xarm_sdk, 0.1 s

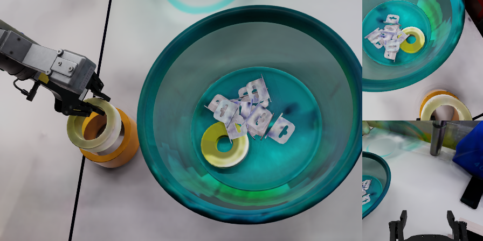R 365 -421 250, 75 30 -59, 39 -92 1, 70. L 400 158 108, -10 -33 -94, -93 36 -3, 17. Camera 172 -189 724, 29 30 -91, 10 -95 -28
right.set_servo_cartesian([364.6, -421.3, 250.3, 178.5, -54.1, 23.9])
right.set_gripper_position(850)
left.set_servo_cartesian([399.8, 158.0, 108.1, -178.5, -19.9, -111.5])
left.set_gripper_position(210)

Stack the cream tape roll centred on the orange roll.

left.set_servo_cartesian([398.6, 161.1, 92.0, -178.8, -20.0, -112.2])
left.set_gripper_position(0)
